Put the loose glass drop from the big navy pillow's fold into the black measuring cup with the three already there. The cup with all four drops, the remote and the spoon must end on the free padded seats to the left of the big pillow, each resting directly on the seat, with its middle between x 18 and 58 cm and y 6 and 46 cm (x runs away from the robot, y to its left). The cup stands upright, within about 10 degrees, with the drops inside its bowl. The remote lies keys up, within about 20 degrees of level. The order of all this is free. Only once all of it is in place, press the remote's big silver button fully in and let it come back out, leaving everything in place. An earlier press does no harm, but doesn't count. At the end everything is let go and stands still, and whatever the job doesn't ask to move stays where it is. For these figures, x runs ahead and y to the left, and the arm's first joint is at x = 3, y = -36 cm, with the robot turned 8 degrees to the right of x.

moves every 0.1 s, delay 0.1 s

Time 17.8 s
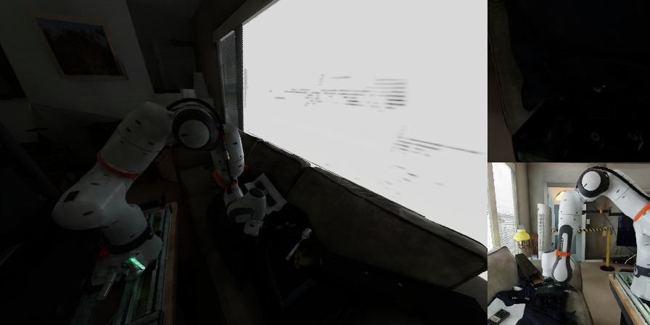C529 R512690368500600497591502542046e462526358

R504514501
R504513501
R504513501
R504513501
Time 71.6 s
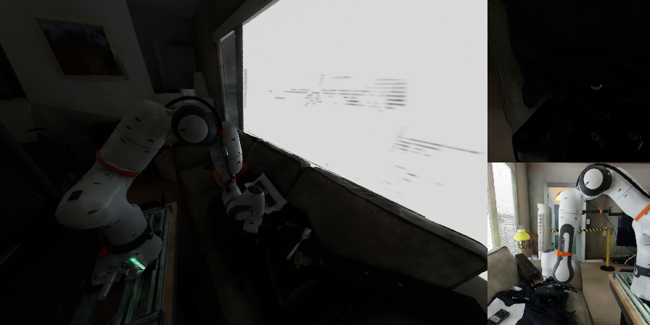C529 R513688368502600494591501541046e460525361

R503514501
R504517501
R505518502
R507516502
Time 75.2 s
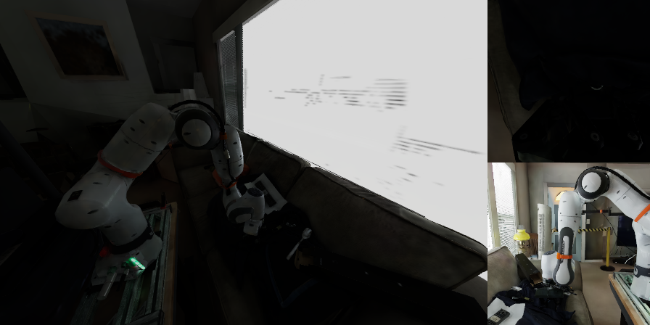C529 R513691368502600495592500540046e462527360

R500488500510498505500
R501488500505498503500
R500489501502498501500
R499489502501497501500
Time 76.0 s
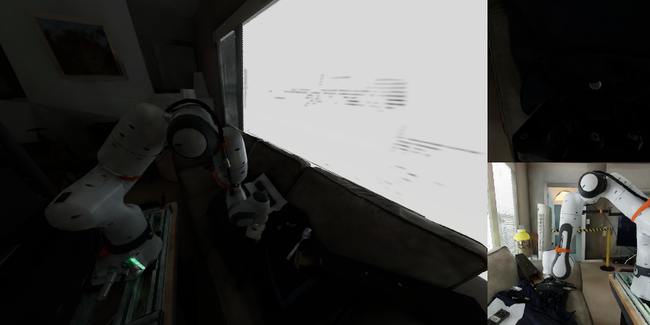C529 R514689368497600504591501541046e464526349

R499497499
R498499498
R496502497
R495503496
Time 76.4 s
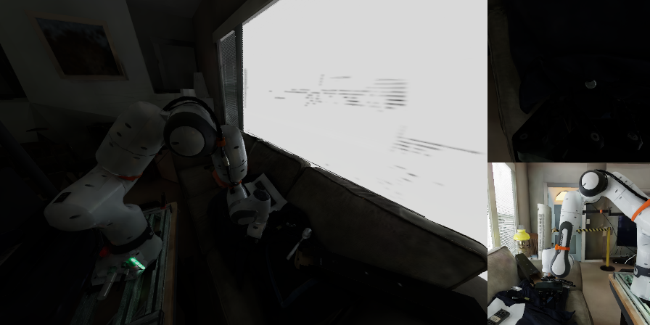C529 R515687369498600505591500541046e463525348

R495504497
R497503497
R499502498
R501502499
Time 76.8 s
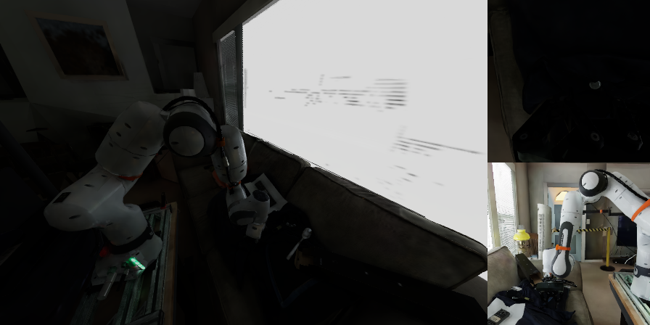C529 R513688368496600505591501541046e463524348

R502501499
R502501500
R502501500
R502501500494500496500
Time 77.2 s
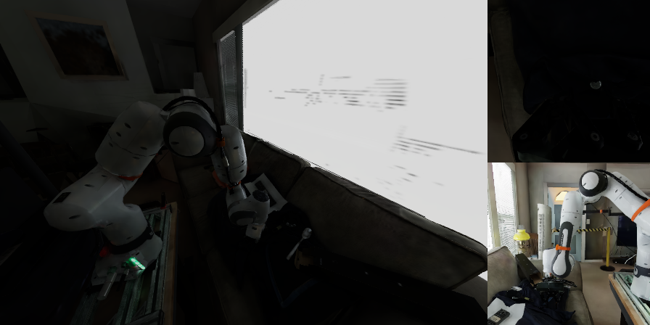C529 R513688368496600505591501541046e463525350

R502500500487500492500
R500501501488501493500
R498500507491501495500
R499500507496501497500
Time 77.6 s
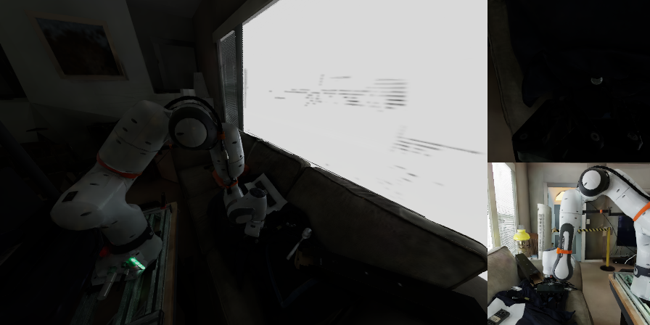C529 R513688367501600496591500542046e461525357

R501500499498502498500
R503504495499503499500
R502509496
R501512500
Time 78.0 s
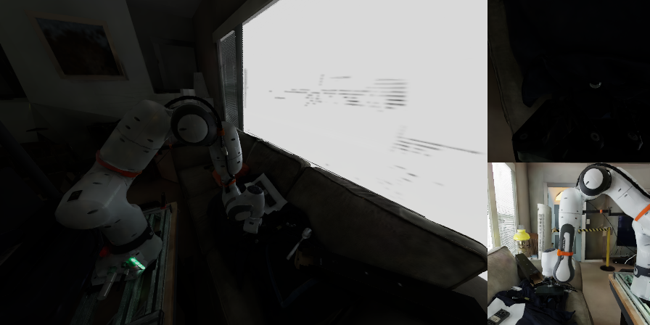C529 R513688368503600494591500542046e460525361

R501515503
R502517504
R504517504
R505515505
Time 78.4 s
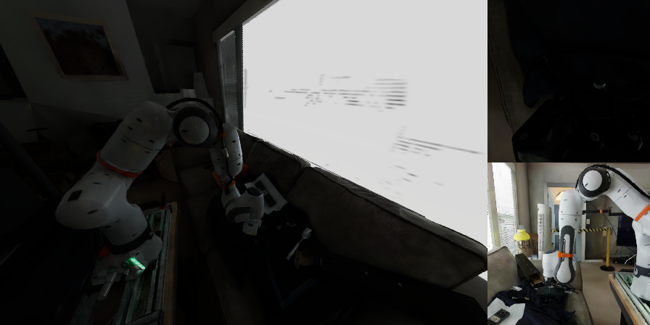C529 R512690367502600493591500541046e460526361

R506512506
R506510506
R505509505
R505509505
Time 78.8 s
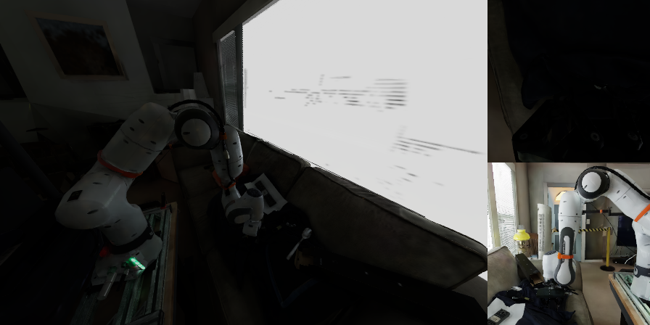C529 R513691367503600494591500541046e461527362

R505509505
R504502505
R502496505
R500490504
R500485504
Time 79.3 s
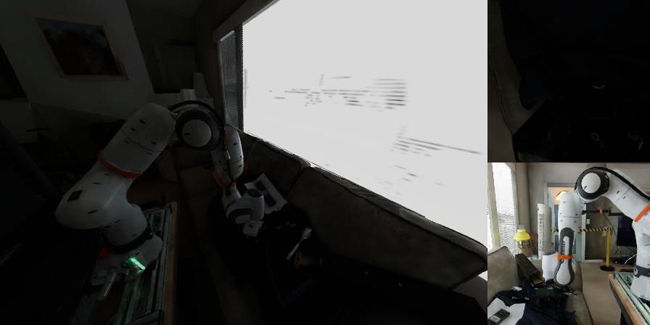C529 R514691367503600494592500540046e462528361

R500485504
R499485504
R499485504
R499485504
R499490504
R500494504
R500498504
R500501504
R500504504
R501507504
R501507504
R501507504
R500507504
R500507504
R500507504
R500507504
R500501504
R499495503
R499490503
R498485503
R498485503506499504500
R498486503513499507500
R498486503513498507500
R500486502510497505500
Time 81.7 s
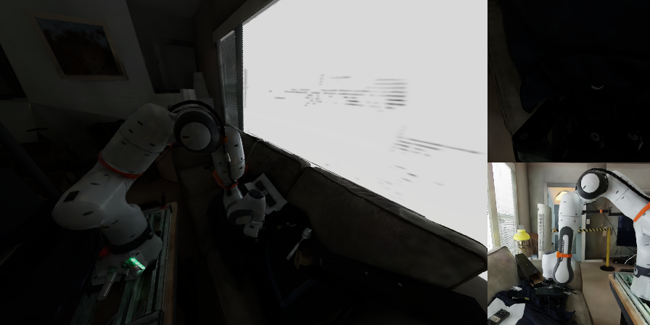C529 R513691368499600501592501538046e463527356

R501486501505497502500
R501487502501497501500
R500488502500497501500
R500488501500497501500
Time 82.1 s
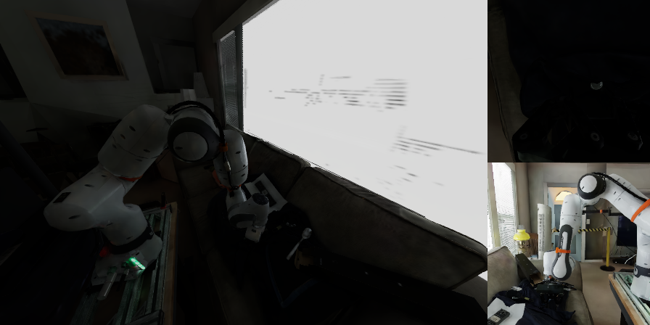C529 R513691368497600505592501538046e464527348

R500489501500497500500
R500491500
R499493499
R499496499
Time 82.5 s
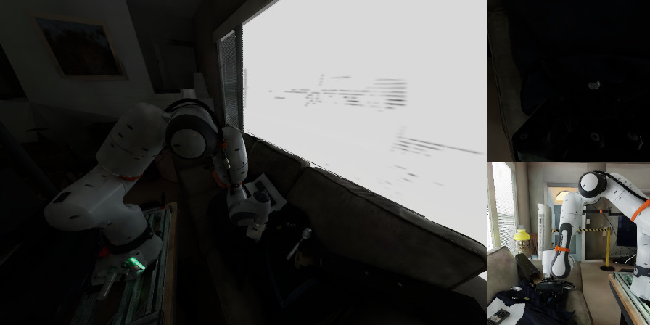C529 R514688368497600505591501540046e464525348

R498498498
R496501497
R495504496
R494505496
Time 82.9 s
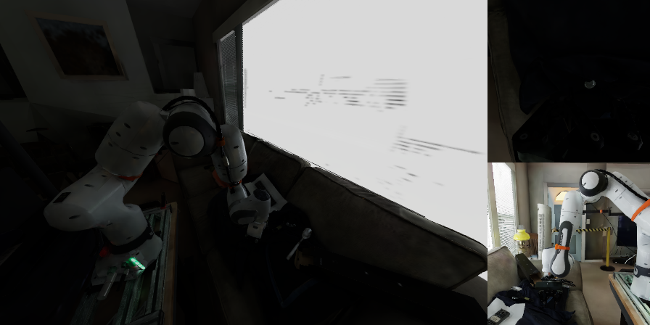C529 R514687369497600506591500541046e463524348

R496504496
R499503497
R502503497
R503502498
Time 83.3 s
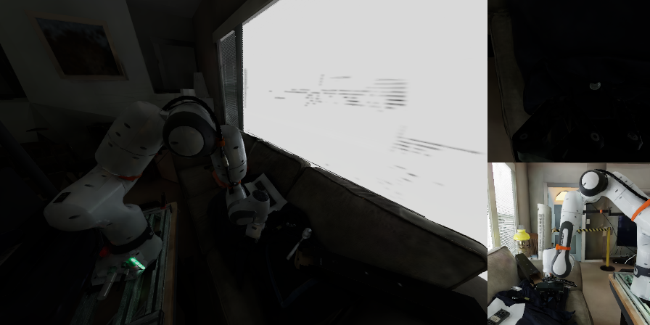C529 R513687368496600505591501541046e463524348

R502502498
R502502499
R501502500
R500502501
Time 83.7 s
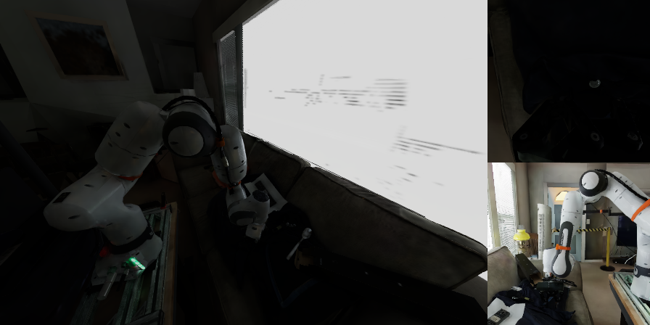C529 R513687368497600505591501541046e463524348

R500502501
R500502501
R500502501
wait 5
R502500501496500498500
R502500501492500496500
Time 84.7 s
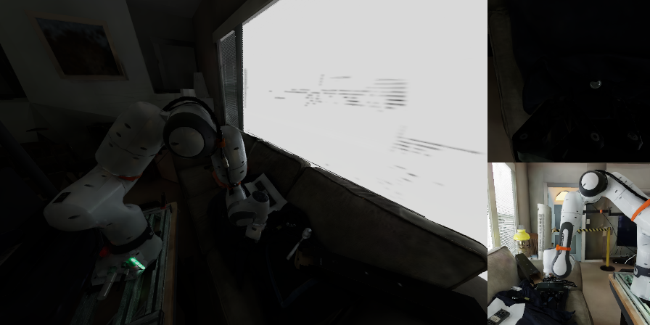C529 R513688368497600505591500541046e463525350

R502501501490500495500
R500501504489501495500
R499502504492501496500
R499504501495502497500
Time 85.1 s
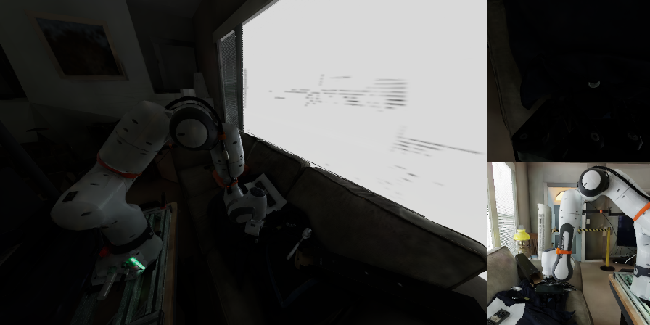C529 R514688368502600495591501542046e461525358

R500505499498502498500
R500506499
R500508499
R501509499
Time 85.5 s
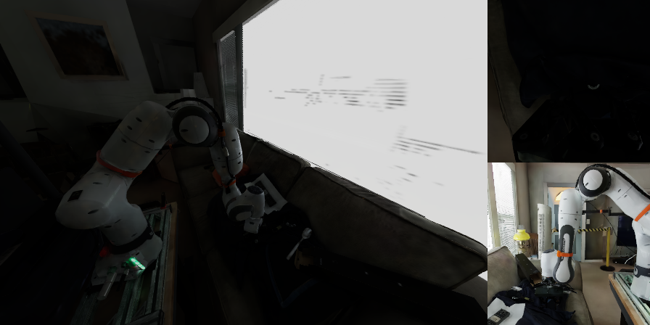C529 R514689368503600494591500542046e460526362

R501511500
R502512500
R502511501
R503509501
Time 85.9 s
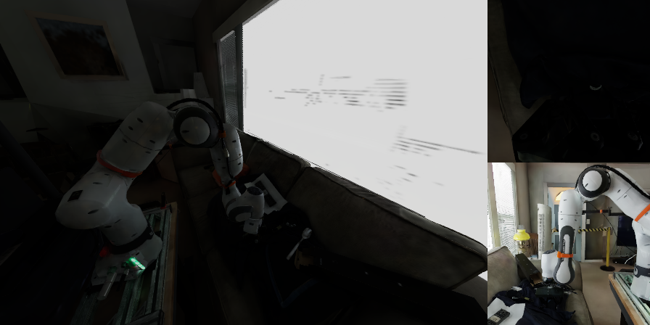C529 R513690368503600493591500542046e460526362

R504507502
R504505502
R504505502
R504504502
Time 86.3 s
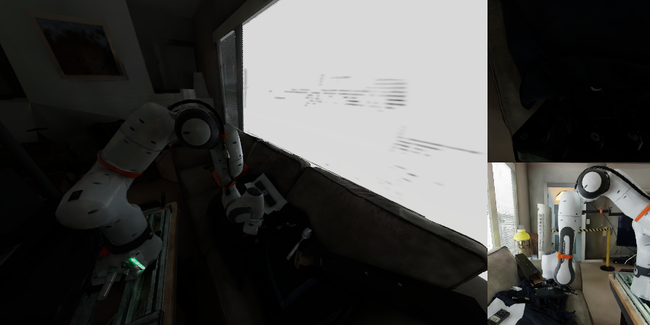C529 R513691368503600493591500542046e461527362

R504504502
R503504502
R503503502
R503503502
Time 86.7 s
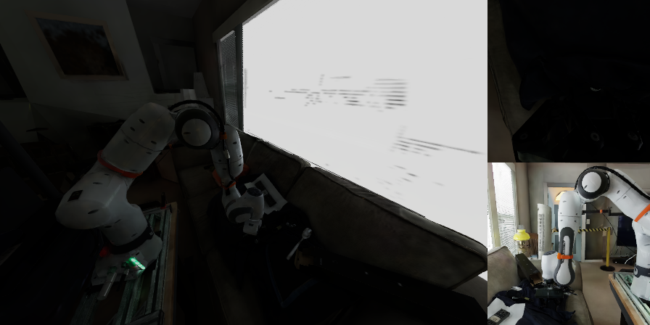C529 R513691368503600493591500541046e461527362

R503503502
R503503502
R503503502
R503503502
R503503502
R503503502
R503503502
R503503502
R503503502500500500493
R503503502500500500493
R502503501500500500495
R500503500
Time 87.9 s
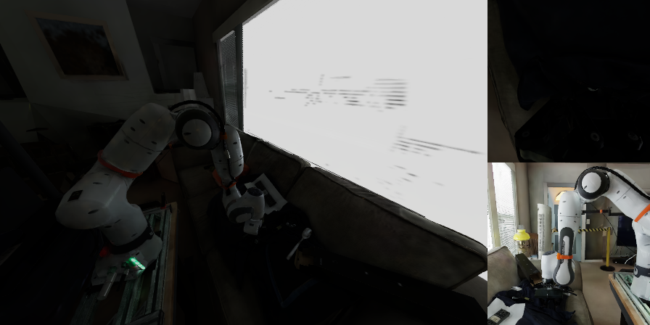C529 R514691368503600494591499541039e461528362

R500503501
R500503500
R500503500
R500503501
R500503500
R500503500
R500503501500500501493
R500503501500500501493
R499503500500500501495
R497503499
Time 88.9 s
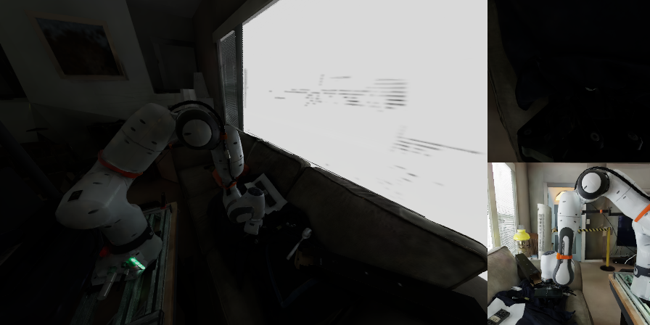C529 R515691369504600494591499541032e461528362

R497503499
R497503499
R497503499
R497503499
R497503499
R497503499
R497503499500500501494
R497503499500500501494
R496504499500500501495
R494504498
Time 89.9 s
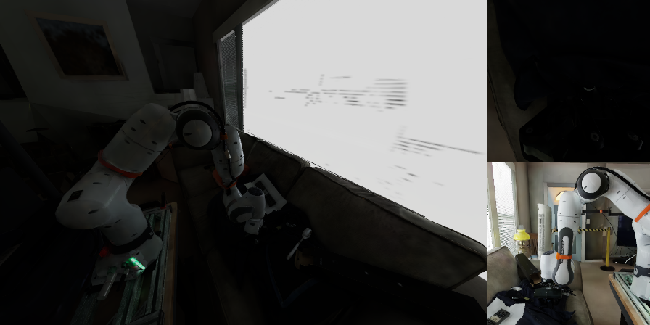C529 R515691369504600494591499541026e461528362

R494504498
R494504498
R494504498
R494504498
R494504498
R494504498
R494504498
R494504498
R494504498
R494504498
R494504498
R494504498
R494504498
R494504498
R494504498
R494504498
R494504498
R494504498
R494504498
R494502497
R494500496
R494498496
R493496495
R493495494
R493493493
R493493493
R493493493
R493493493
R493493493
R493493493
R493493493
R493493493
R493493493
R493493493
R493493493
R493493493
R493493493
R493493493
R493491493
R493489493
R493489493
R493489493
R493489493
R493489493
R493489494
R493489496
R495491499
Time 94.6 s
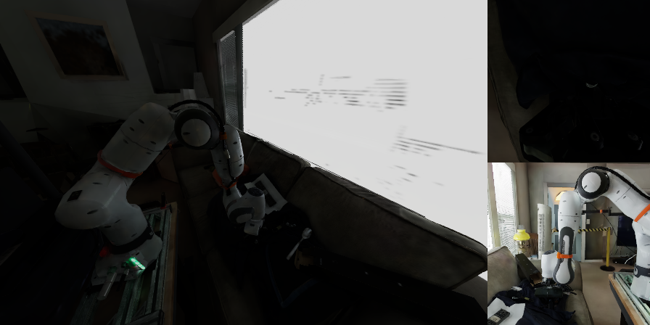C529 R515690367504600494592499540026e461527361

R496494501
R498497502
R499500503
R500502503
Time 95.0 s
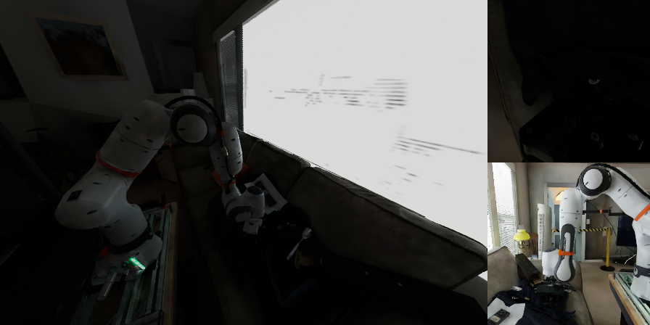C529 R514687367503600494592500540026e460524360

R500503503
R501503502
R501503501
R501503501
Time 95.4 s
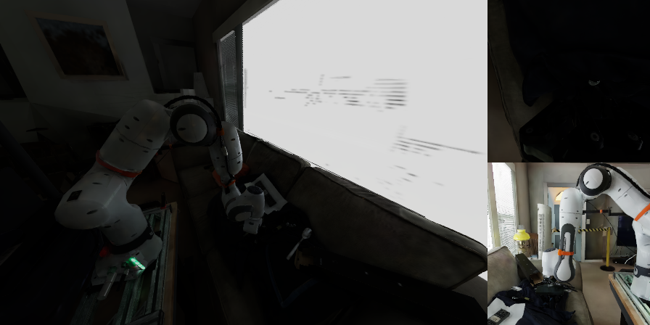C529 R513687367503600494591500541026e460524360

R501503500
R501503500
R501503500
R502503500
R502503501500501500520
R502504503500501500520
R503505504500501500517
R504507504500501500508
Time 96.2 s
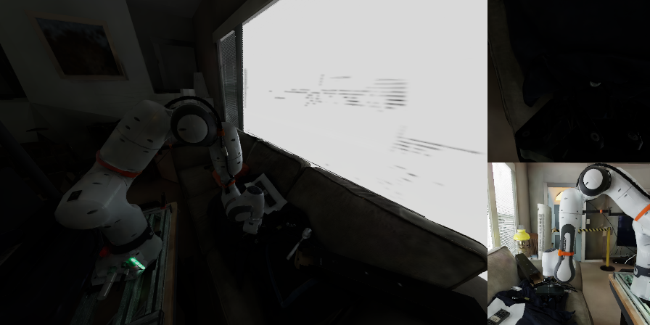C529 R513688367503600494591500541046e460525361

R504508503
R504509502
R504509502
R504509502
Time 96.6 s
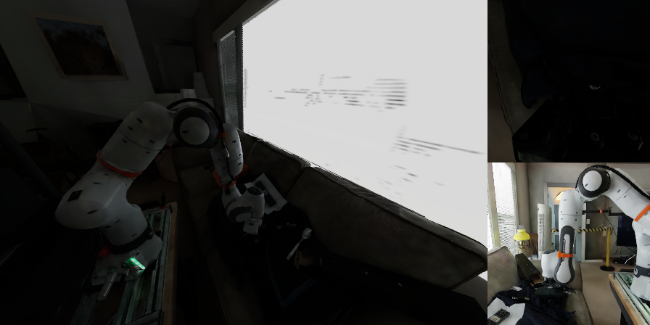C529 R513690368502600493591501542046e461526361

R504506503
R504504503
R504504503
R504503503
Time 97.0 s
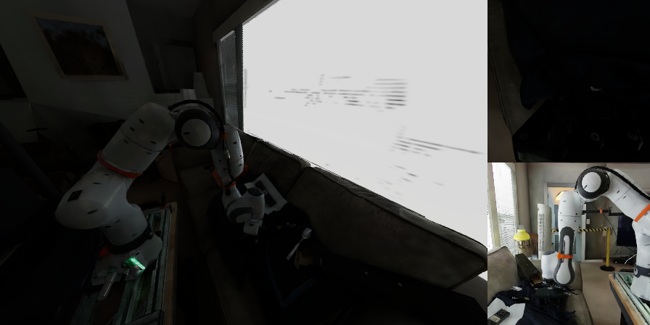C529 R513691368502600493591501542046e461527362

R504503503
R504503503
R504503502
R504503502
R503503502
R503503502
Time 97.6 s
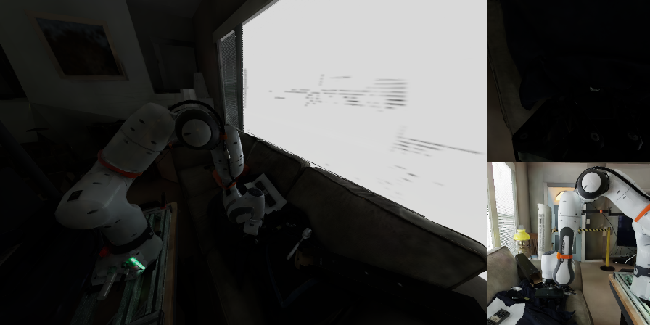C529 R513691368502600493591501541046e461528362

R503502502
R503502502
R503502502
R503502502
R503502502
R503502502
R503502502500500499493
R503502502500500499493
R503502502500500499493
R501503501
R500503500
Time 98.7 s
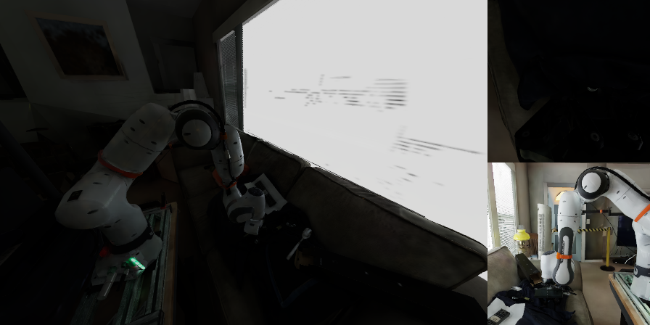C529 R514691368503600494591500541039e461528362

R500503500
R500503500
R500503500
R500503500
R500503500
R500503500
R500503500500500500494
R500503500500500500494
R500503500500500500495
R497504499
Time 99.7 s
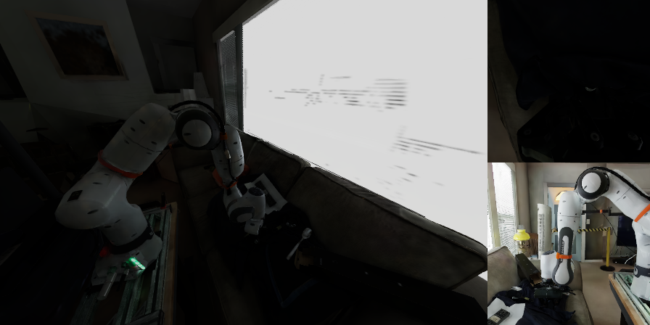C529 R515691369503600494591500541032e461528362

R497503499
R497503499
R497503499
R497503499
R497503499
R497503499
R497503499500500500494
R497503499500500500494
R497503499
R496503499
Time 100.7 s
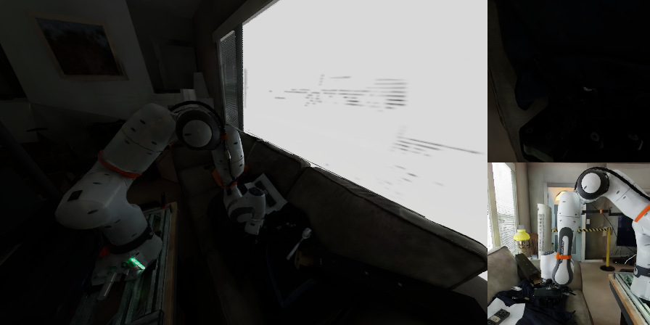C529 R515691369503600494591500541026e461528362

R496503499
R496503499
R496503499
R496503499
R496503499
R496503499
R496503499
R496503499
R496503499
R496503499
R496503499
R496503499
R496503499
R496503499
R496503499
R496503499
R496503499
R496503499
R496503499
R495501498
R495499497
R494497496
R494495495
R493494494
R492492493
R492492493
R492492493
R492492493
R492492493
R492492493
R492492493
R492492493
R492492493
R492492493
R492492493
R492492493
R492492493
R492492493
R492490493
R492489493
R492489493
R492489493
R492489493
R492489493
R493489493
R495490495
R498491497
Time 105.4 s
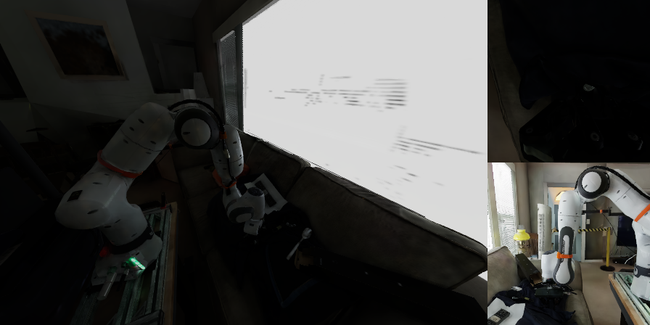C529 R513690367502600493591501540026e461526361

R501494500
R502497501
R502500501
R502502501
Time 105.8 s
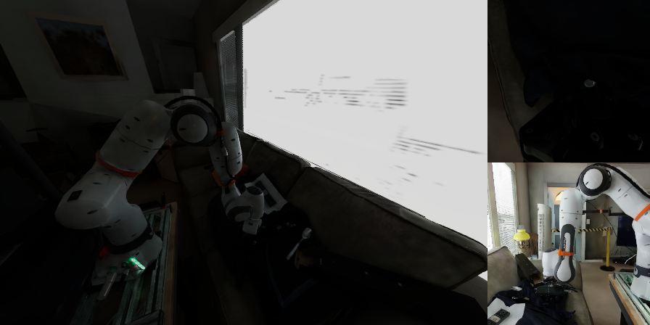C529 R513688367503600494592500540026e460524361

R502502501
R502502501
R502502501
R502502500
R502502500
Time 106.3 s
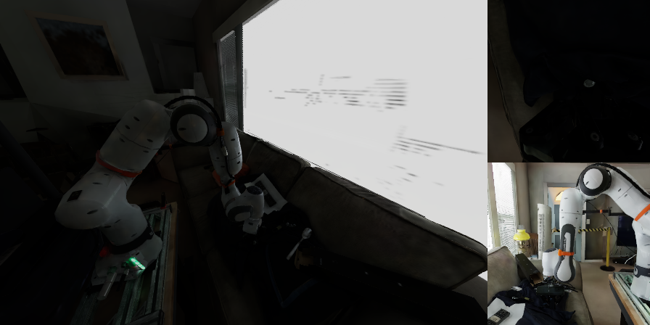C529 R513687367503600494591500541026e460524359

R502502500
R502502500
R502502500
R502503502504500503500
R503504504508499506500
R503504505511498509500
R503504503512497511500
R503503502509498509500
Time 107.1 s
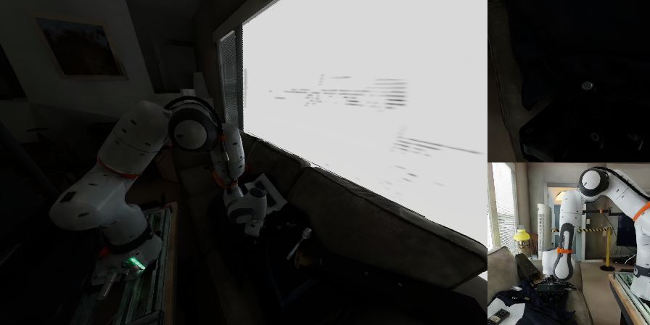C529 R513688368499600501590501543026e462525353

R501504503506499506500
R498504506502499504500
R495505509501499504500
R494504509500500504500
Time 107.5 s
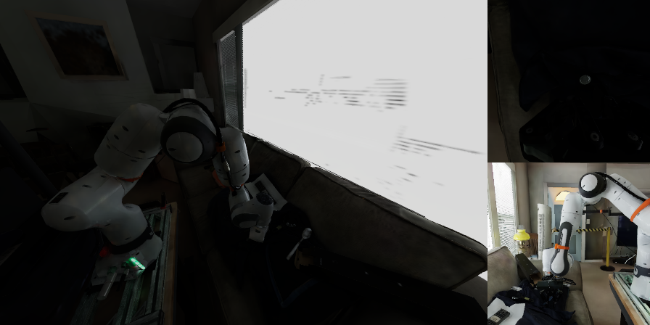C529 R515688367495600507590501544026e464526344

R495503507500500503500
R497502504
R498502501
hold
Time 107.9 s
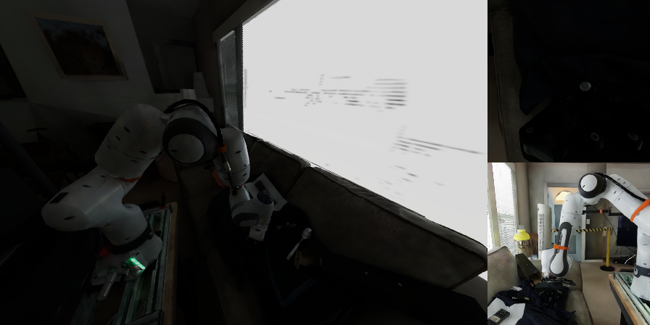C529 R514689369493599508589503545026e465526344

hold
hold
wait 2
R501501500
R501503500
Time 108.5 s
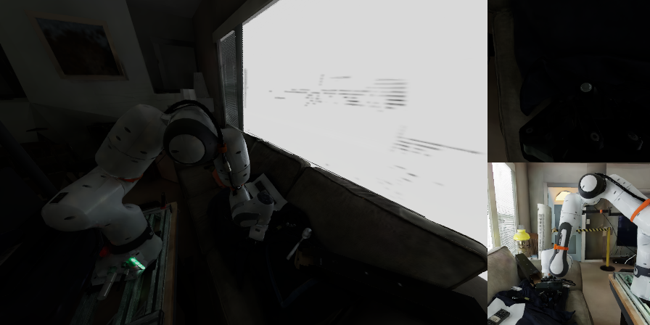C529 R514689369492599507590504544026e465527344

R501505501
R501507501
R501508500
R502508500
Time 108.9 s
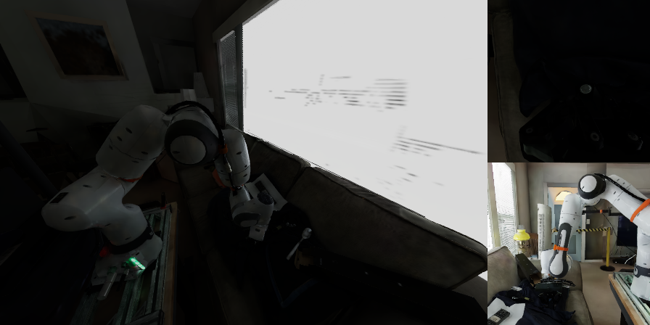C529 R514690369492599507590504544026e465527345

R502506499
R502504499
R502504499
R502504499
R502504499
R502504499
R502504499
